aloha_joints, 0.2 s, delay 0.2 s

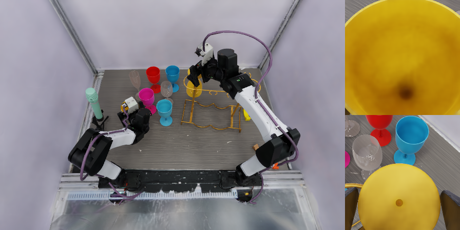R joints 23 89 92 -24 -17 -13, 413 -80 349, 69 63 -35, 70 -71 10, 83. L joints -30 85 29 25 -61 -26, 343 264 109, 80 54 -27, 55 -83 -3, 86. Camera -162 11 973, 49 2 -87, -1 -100 -3
[-0.532, 1.486, 0.510, 0.441, -1.057, -0.454, 0.99, 0.402, 1.555, 1.605, -0.422, -0.304, -0.230, 0.95]

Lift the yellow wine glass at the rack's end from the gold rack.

[-0.542, 1.481, 0.506, 0.436, -1.064, -0.467, 1.00, 0.398, 1.560, 1.624, -0.446, -0.303, -0.235, 0.71]
